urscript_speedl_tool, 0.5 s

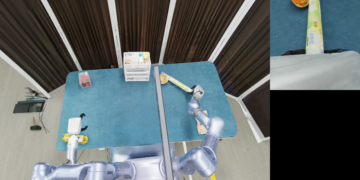R 432 1191 591, -50 73 46, 71 4 70, 36, tips -3 92 116, -15 124 138, -22 84 85, -38 77 76, -54 79 68. L -348 1059 303, 38 78 50, -15 -48 86, 65, tips -5 82 128, 7 134 143, 19 82 84, 32 76 70, 49 80 63. Camera 1256, -1 89 45, 100 1 0

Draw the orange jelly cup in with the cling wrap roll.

speedl(in_tool([0.023, -0.112, 0.027, 0.30, 0.00, -0.39]), a=5) # right
rq_move(255) # right
set_thumb([0.000, 0.000, 0.000]) # right
set_index([0.000, 0.000, 0.000]) # right
set_middle([0.000, 0.000, 0.000]) # right
set_ring([0.000, 0.000, 0.000]) # right
set_little([0.000, 0.000, 0.000]) # right
speedl(in_tool([0.000, 0.000, 0.000, 0.00, 0.00, 0.00]), a=5) # left
rq_move(95) # left
set_thumb([0.000, 0.000, 0.000]) # left
set_index([0.000, 0.000, 0.000]) # left
set_middle([0.000, 0.000, 0.000]) # left
set_ring([0.000, 0.000, 0.000]) # left
set_little([0.000, 0.000, 0.000]) # left
